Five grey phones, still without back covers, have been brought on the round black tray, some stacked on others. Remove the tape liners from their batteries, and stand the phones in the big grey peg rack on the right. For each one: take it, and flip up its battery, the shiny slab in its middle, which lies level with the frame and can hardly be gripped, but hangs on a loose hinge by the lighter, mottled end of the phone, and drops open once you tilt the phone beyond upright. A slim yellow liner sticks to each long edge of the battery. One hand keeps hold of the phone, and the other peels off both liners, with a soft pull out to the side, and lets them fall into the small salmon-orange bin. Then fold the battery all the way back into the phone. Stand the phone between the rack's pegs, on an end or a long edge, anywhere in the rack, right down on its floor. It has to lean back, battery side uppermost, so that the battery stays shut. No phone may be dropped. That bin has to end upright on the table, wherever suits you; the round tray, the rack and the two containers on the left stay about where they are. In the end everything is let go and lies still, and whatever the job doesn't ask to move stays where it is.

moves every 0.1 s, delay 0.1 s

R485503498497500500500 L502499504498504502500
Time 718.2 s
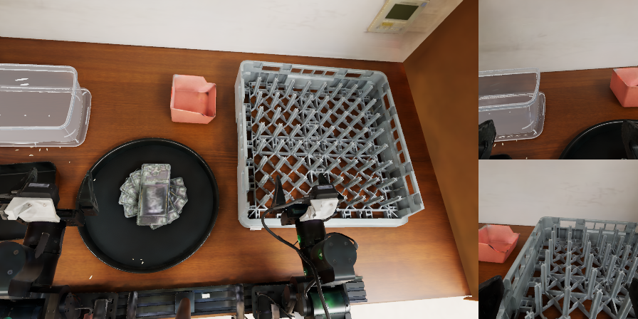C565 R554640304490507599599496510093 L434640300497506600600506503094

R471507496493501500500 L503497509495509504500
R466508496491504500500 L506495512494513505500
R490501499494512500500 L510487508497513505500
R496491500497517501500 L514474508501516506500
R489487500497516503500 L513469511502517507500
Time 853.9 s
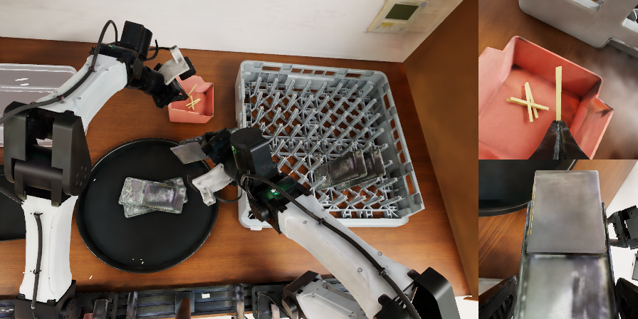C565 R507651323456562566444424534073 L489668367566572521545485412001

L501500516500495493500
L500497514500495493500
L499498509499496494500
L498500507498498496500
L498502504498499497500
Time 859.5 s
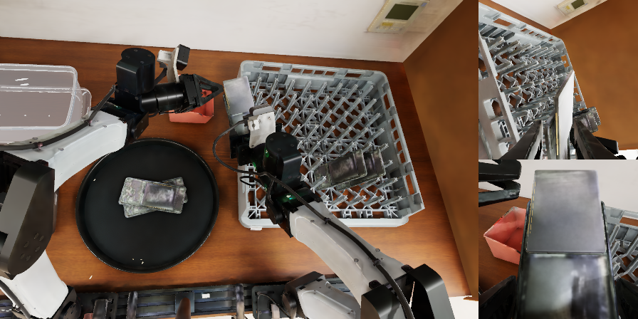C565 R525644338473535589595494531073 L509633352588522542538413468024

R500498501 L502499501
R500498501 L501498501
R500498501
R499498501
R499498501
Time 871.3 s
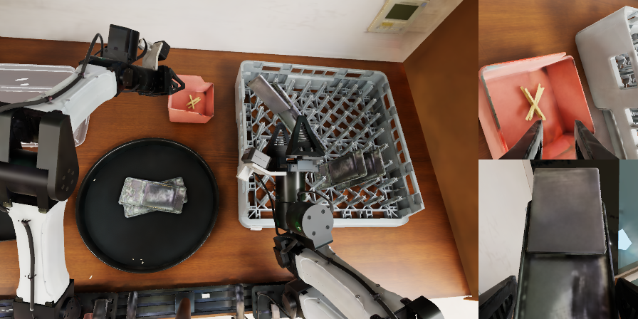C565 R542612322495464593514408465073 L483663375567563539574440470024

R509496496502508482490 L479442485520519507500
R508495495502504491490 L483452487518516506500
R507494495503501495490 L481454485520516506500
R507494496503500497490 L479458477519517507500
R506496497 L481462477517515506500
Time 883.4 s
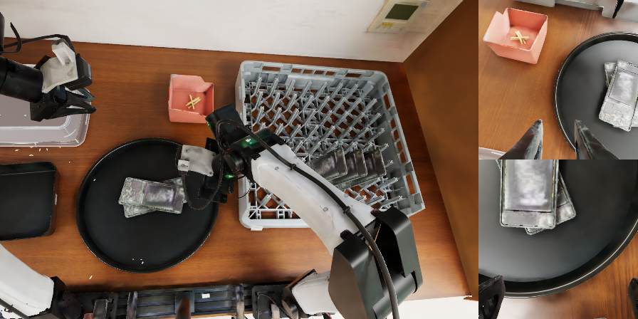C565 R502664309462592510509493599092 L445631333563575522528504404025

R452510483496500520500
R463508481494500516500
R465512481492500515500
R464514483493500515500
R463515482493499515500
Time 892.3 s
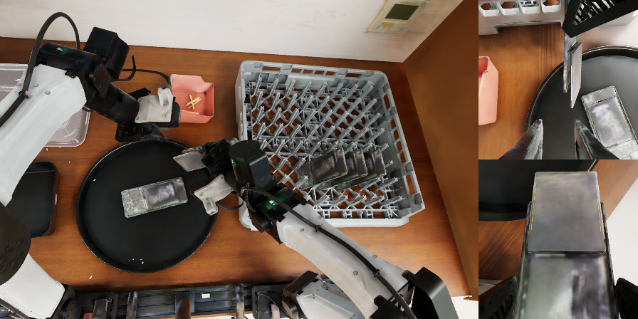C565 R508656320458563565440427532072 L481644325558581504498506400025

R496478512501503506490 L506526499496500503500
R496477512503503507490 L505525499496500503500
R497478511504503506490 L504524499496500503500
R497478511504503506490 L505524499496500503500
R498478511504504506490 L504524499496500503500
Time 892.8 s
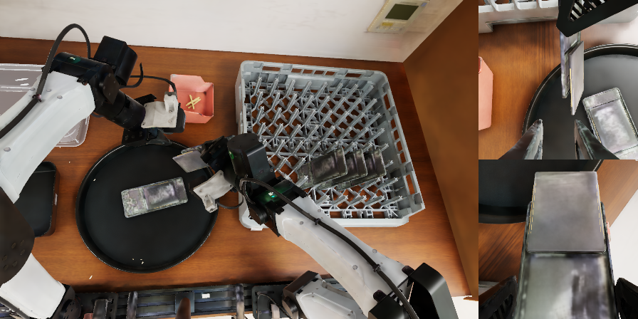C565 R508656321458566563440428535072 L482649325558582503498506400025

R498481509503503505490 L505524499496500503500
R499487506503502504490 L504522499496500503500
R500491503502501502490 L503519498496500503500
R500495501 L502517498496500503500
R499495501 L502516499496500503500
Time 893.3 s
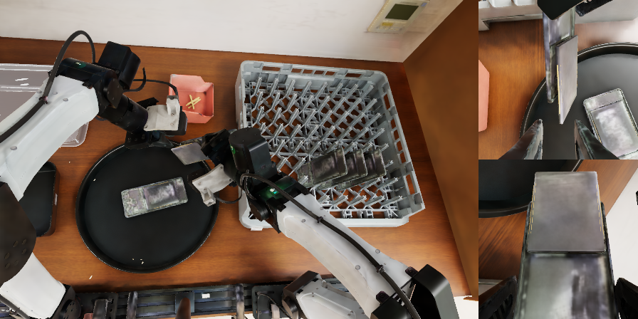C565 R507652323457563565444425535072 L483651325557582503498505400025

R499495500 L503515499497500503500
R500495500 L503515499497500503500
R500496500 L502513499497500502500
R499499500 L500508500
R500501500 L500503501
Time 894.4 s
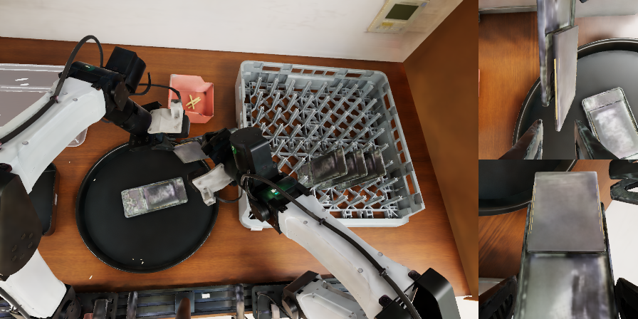C565 R507651323457562566444424535072 L484655325556583501498502400025

L504506499
L503505499498500501500
L503505498
L502504499
L502503499
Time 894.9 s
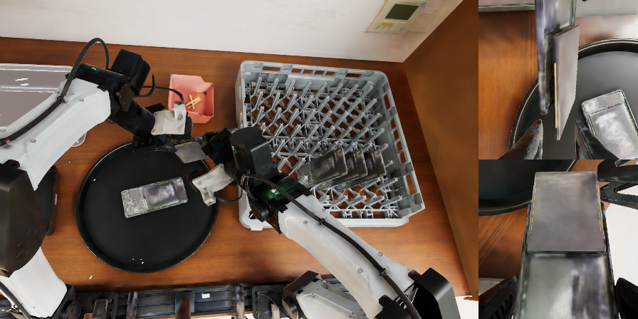C565 R507651323457562566444424535072 L485658325555584499498500400025

hold
hold
hold
hold
L500501499499500500475
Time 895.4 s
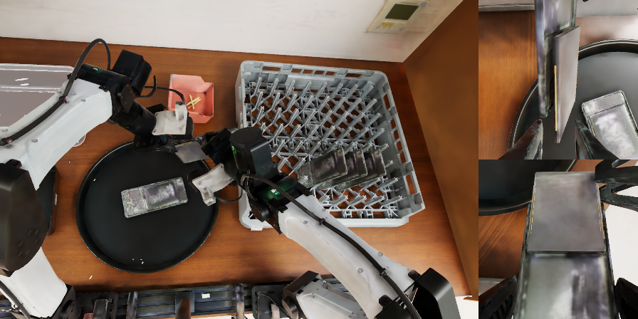C565 R507651323457562566444424535072 L485658325555584499498500400025

L500501499499500500475
L500501500500500500493
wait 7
L499498500501501503499
L497496501501502506499
L495493503503503510499
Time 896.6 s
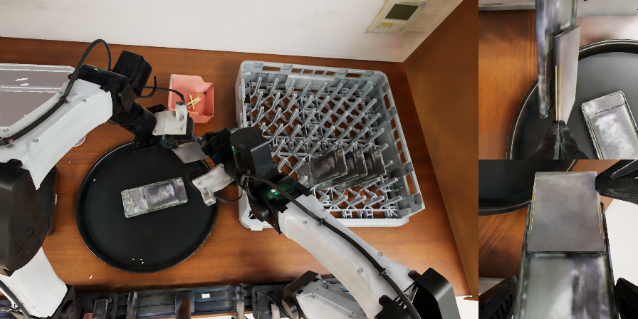C565 R507651323457562566444425534072 L485658325554584499499499400001

L495490506505504513499
L494487509507505514499
L493485510508505515499
L491482512508505515499
L489480513508505515499
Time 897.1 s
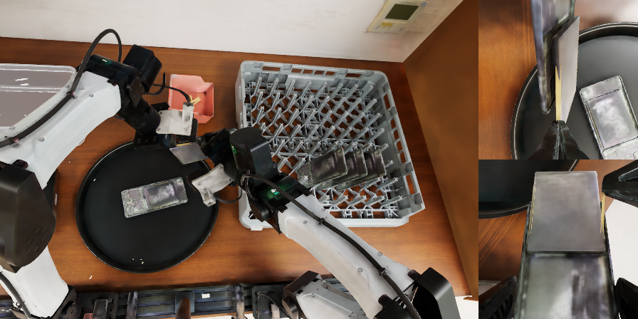C565 R506651323456562565444424534072 L484656325541591497495499400001

R502501501 L488477515509505514499
R503501501 L487475516510505514499
R502501501 L486475516509504514499
L488476516509504513499
L491481514508503509499
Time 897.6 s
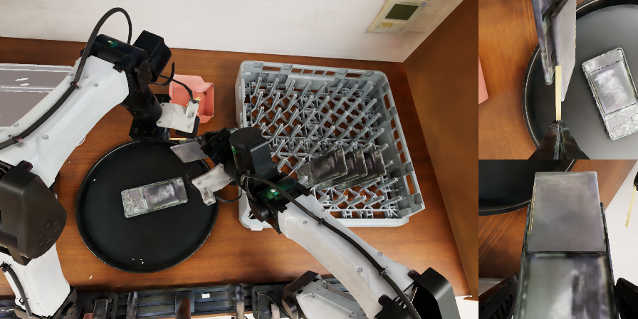C565 R507651324457561566444424534072 L480651327523597499489501401001

L494485512507502505499
L497489509505501503499
L499490508504501501499
L500489507504501501499
L500488507504501500499
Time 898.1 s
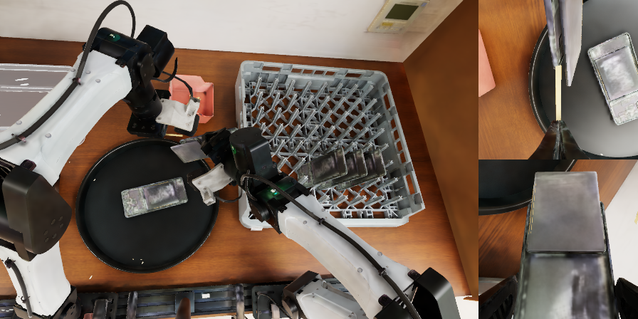C565 R507651324457562566444424534072 L478649329517599501487503401001

L500490505504501500499
L500495502
L500497501
L500497501
L500497501
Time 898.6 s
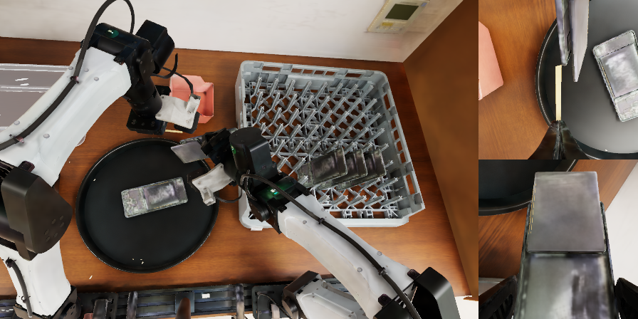C565 R507651324457562566444425534072 L478648330516599504486506401001

L500497500
L500498500
L500498500
L500498500
L500498500
L500498500
L500498500
L500498500
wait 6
L504504512499494494499
L507511524498489488499
L511518531495485483499
L509529534491481481499
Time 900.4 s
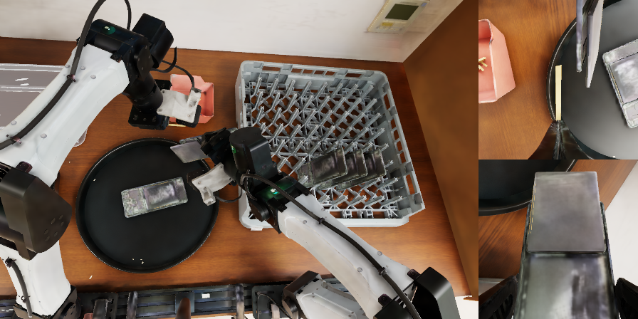C565 R507651324457562566444424534072 L480646334523597509490511401001

L510536534488481480499
L512534533488481479499
L513531533489481478499
L513529532489480478499
L513530531488480478499
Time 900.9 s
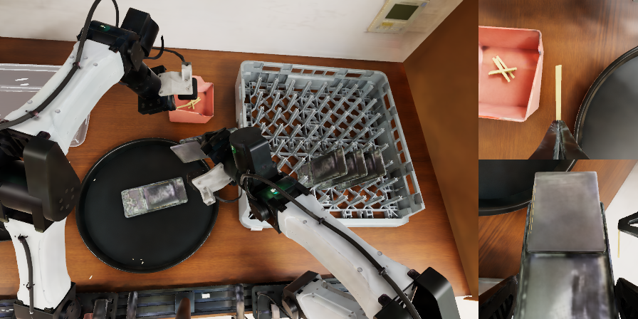C565 R507651324457562566444424534072 L483654350543589513514508401001

L512531531487480477499
L511531529487482478499
L508529524486484481499
L507527519487486484500
L505521511489490488499
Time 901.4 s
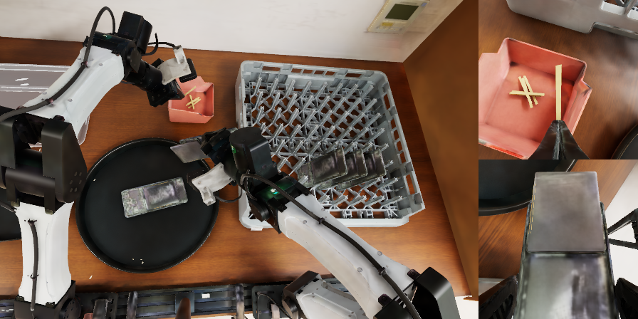C565 R507651324457562566444424534072 L487661364560577521535498406001

L503520509490491489499
L502521509491492490500
L500526509490493491500
L499530505489494493500
L499529505490494493500
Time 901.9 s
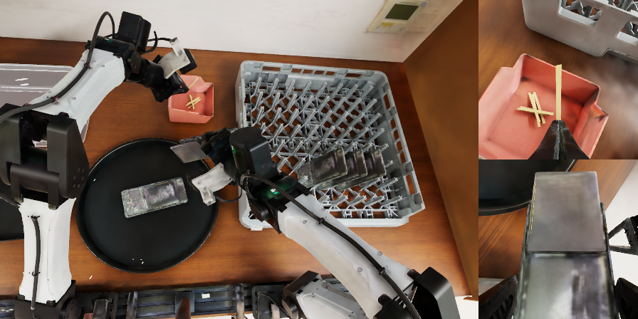C565 R507651324457562566444424534072 L489661369566571525543491410001

L499525507492494493499
L498525505491494494500
L497529503490495494499
L497529501490496496499
L496528499491497497499
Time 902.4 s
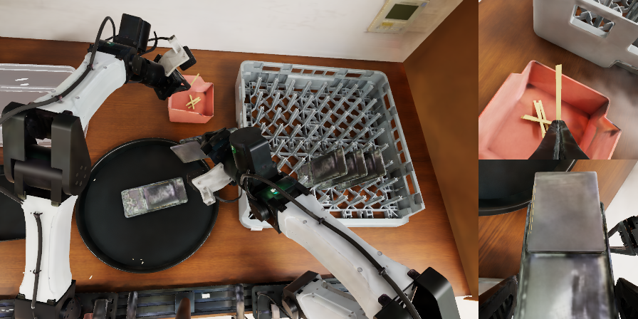C565 R507651324457562566444424534072 L490662373569567528547488412001

L496525498492498498500
L496524498493498498499
L496524498493499498500
L496524497493499498500
L496522497493499499499
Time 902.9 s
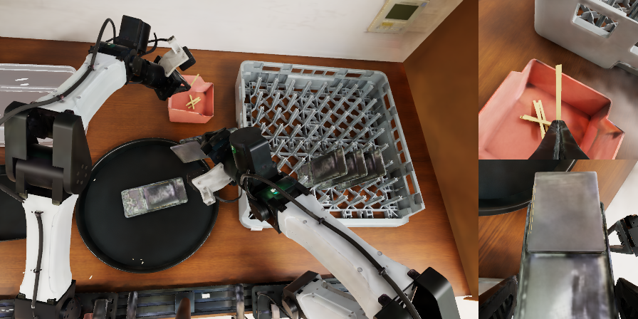C565 R507651324457562566444424534072 L490664373570566527548485413001

L498514497495499499500
L500507497
L500502497
L500502498
L500502498
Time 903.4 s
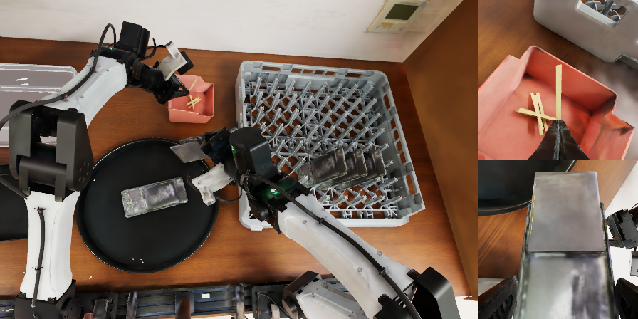C565 R507651324457562566444424534072 L489668372570567525548480415001

L500502499
L500502499
hold
hold
R507498504501505506490 L500500500500500500525
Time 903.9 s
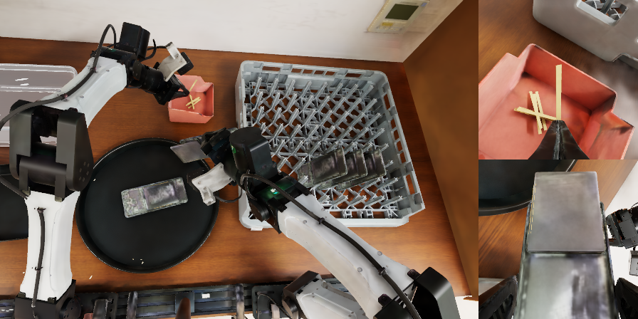C565 R507651324457562566444424534072 L489668372570567524548480415001

R513495509502510511490 L499500500500500500525
R518495511502514515490 L499500500500500500515
R521501506499516516490
R521503504499516517490 L500485496497497495500
R520499505500516517490 L500470492493493490500
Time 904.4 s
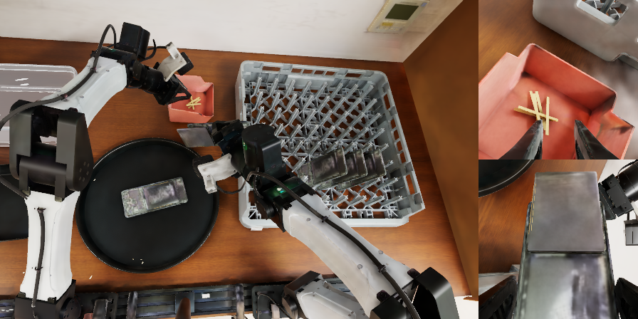C565 R511647330458552574461416538072 L489669372570567524549479415024

R516500501499512513490 L500465494494493490500
R517501501499512513490 L501446494494491487500
R519499503501514514490 L503434494495491485500
R517500502501512512490 L503438495497492486500
R518501502500513512490 L503435494496491485500
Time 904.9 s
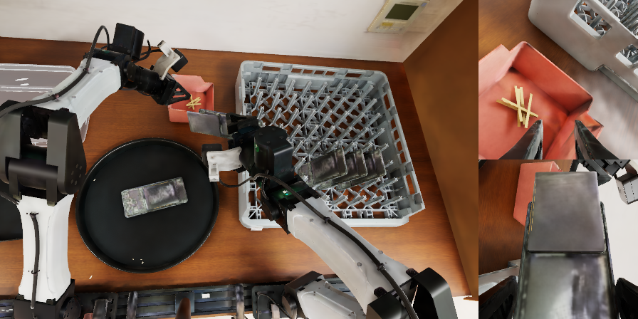C565 R516645334461543581484410540072 L489663369576561523553462424024

R520501504500514513490 L502436491493490484500
R519502503500513511490 L501445491494492487500
R520504504499514512490 L501441491493491486500
R522505504499516513490 L502437490493490484500
R519507503499514511490 L502445490494492487500
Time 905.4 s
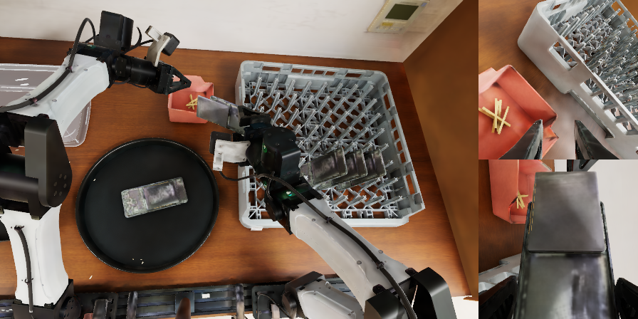C565 R521641337466535587505408539072 L490648367582550527554447435024

R515512500490518527490 L505448484492491485500
R511515497483521545490 L509452480491490483500
R509514496479525560490 L517463469487489482500
R508513496477527568490 L524471462485488481500
R507514495482521551490 L521478470487492486500
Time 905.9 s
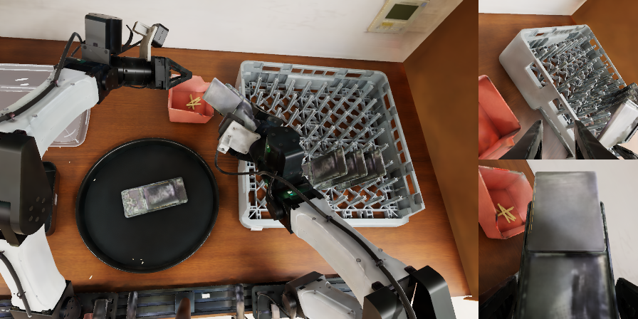C565 R523640339470532590552427544072 L492636362587535536550431447024

R506514495482521552490 L523486471486491487500
R506514495482521551490 L520488476489490488500
R506513495484519546490 L516488478490490490500
R506513495488514531490 L519485485492491491500
R506513495492509517490 L519483493495491492500
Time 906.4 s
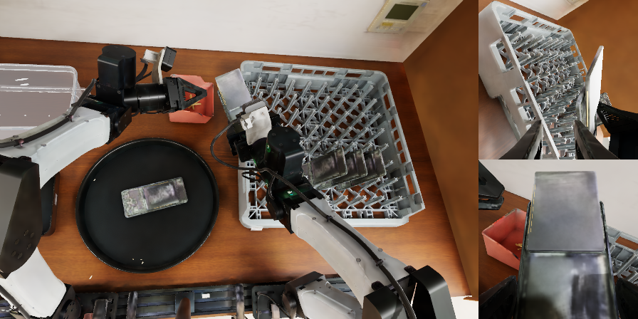C565 R524640339470533590591482537072 L501637350589527538541417463024

R506513495495506508490 L516484497496492493500
R506513495497504503490 L513484501498493496500
R506513495497504500490 L510484506500495498500
R506513495498503499490 L509484508502496499500
R505510496499503499490 L509483510503497499500
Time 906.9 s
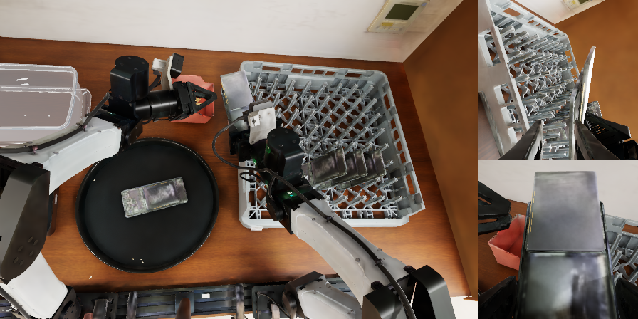C565 R524641339471534589594494533072 L506637349588524541538412472024

R503506498 L510482512504497499500
L511483514504497499500
L511485513504498499500
L509486511504498499500
L507485509504498499500
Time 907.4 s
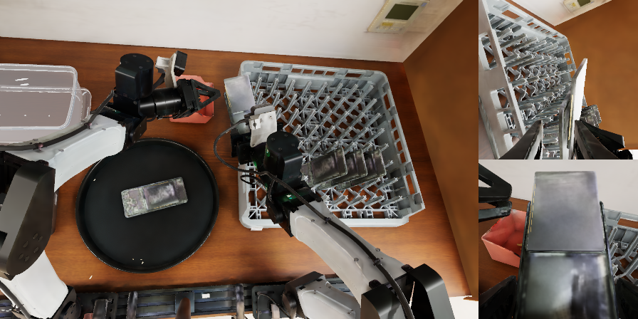C565 R526643338473534590595494530072 L508637351588524541537411473024

L506483508505498499500
L506483508505498499500
L506483508505498500500
L506483508505498500500
L505486506504498500500
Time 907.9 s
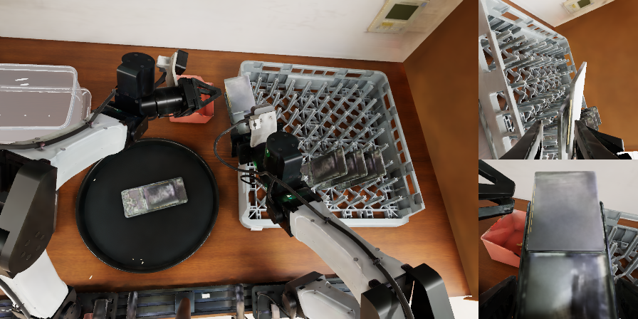C565 R526643338474534590595494530072 L509636352588524542537412472024

L502493503
L500497501
L500497501
L500497500
L500497499
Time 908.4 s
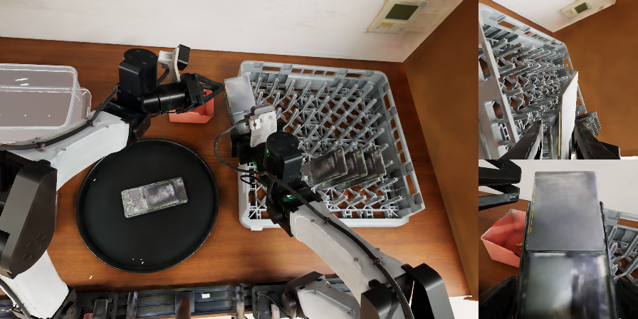C565 R526643338474534590595494530072 L509634353587523544538412471024

L500498499
L500498499
L500498499
L500498499
L500498499
L500498499
L500498499
L500498499
L500498499
L500498499
L500498499
L500498499
hold
L503498501
L505498503
L505498503
L504501504
L504506504
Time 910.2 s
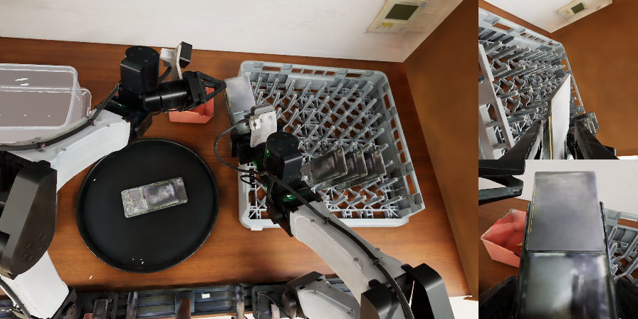C565 R526643338474534590595494530072 L511632353587522544538413469024

L504507505
L505508506
L504510506
L504513507
L502515507497499501500
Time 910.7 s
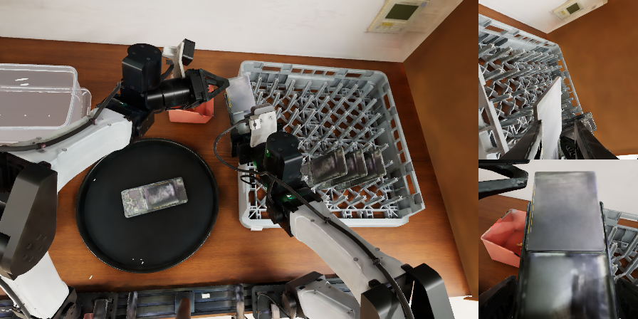C565 R526643338474534590595494530072 L512630353588521543537413467024

L501515507497499501500
L501516506497499501500
L500516506497499501500
L500516506497499501500
L500513504497499501500
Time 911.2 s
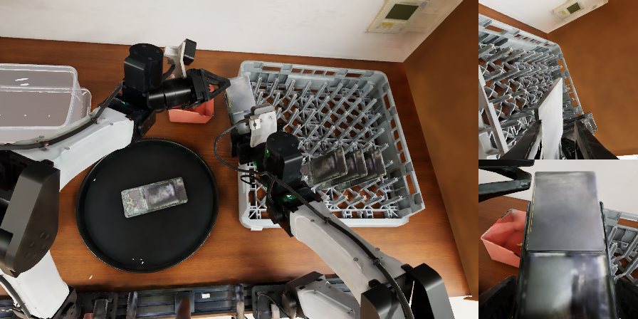C565 R526643338474534590595494530072 L513631354588521543537413468024

L499506503
L499501502
hold
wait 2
L500500501500499500475
L500500500500499500475
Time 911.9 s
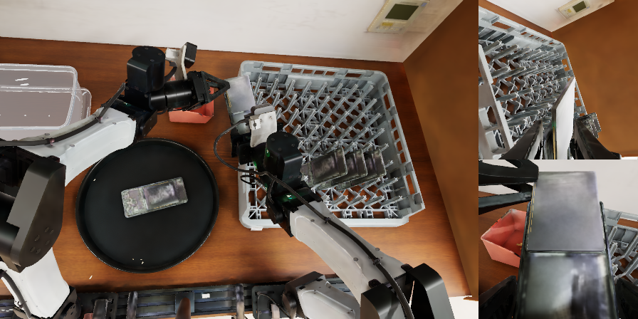C565 R526643338474534590595494530072 L513634355587523543538413470016

L500500500500500499493
hold
hold
hold
hold
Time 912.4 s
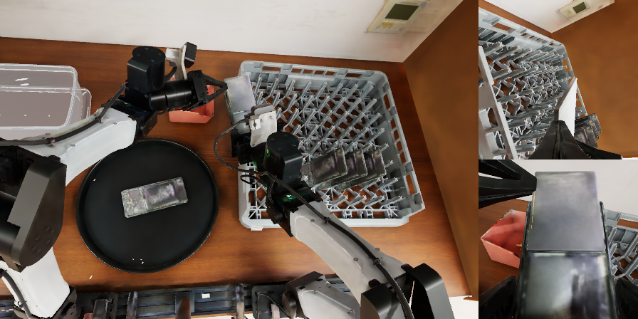C565 R526643338474534590595494530072 L513634355587522544538413469001

hold
hold
hold
L497501498499497499499
L495501498500494498499
L491502497499490496499
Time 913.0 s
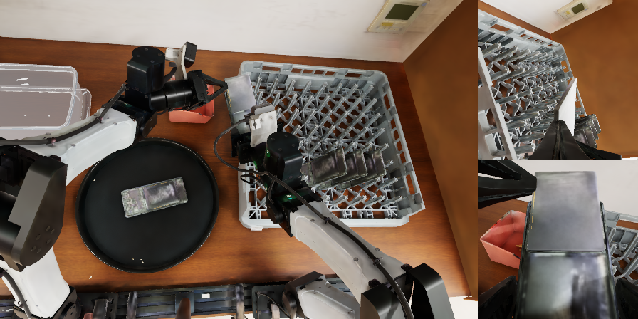C565 R526643338474534590595493530072 L513634355587521544537413468001

L489503496498488496499
L486502495497485496499
R501497501 L483498495498483495499
R502496501 L480497495498482495499
R504496502501503501490 L479497495497482494499
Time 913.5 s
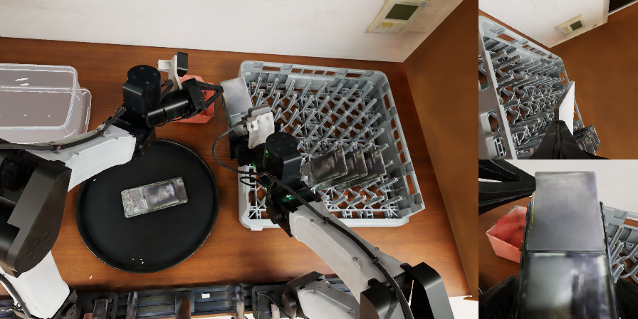C565 R524644337471535589594493534072 L510635353583514555534411471001

R505496502501503501490 L478497495498484495499
R506496503501503500490 L478498495498486495499
R507496503501504500490 L480498494498488496499
R505496502 L484497496498491498499
R498496500 L486495496499492499499
